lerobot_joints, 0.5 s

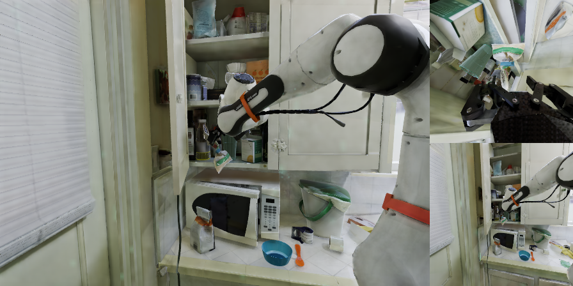R joints -17 -3 12 -114 -17 162 -15, 718 -67 478, 75 -18 -64, -19 87 -46, 84. Camera -71 434 560, 85 -52 -10, -53 -85 -1
{"j1.pos": -17.4, "j2.pos": -2.8, "j3.pos": 12.0, "j4.pos": -114.2, "j5.pos": -16.6, "j6.pos": 162.2, "j7.pos": -15.5, "grip.pos": 94}

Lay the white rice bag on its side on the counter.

{"j1.pos": -18.8, "j2.pos": -2.3, "j3.pos": 13.0, "j4.pos": -112.8, "j5.pos": -19.2, "j6.pos": 161.8, "j7.pos": -14.7, "grip.pos": 95}
